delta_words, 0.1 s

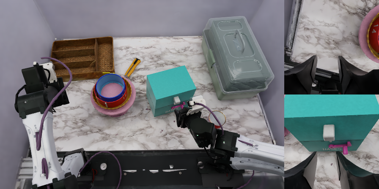R 156 787 359, -31 24 92, 95 5 31, 34. L -336 704 370, -18 77 61, 96 0 28, 39. Camera 956, -1 88 48, 100 1 0

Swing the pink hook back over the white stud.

R right 9 down 42 near 10 tipnear 12 ccw 2 tipleft 5 close 1 L right 0 tipaway 0 open 1
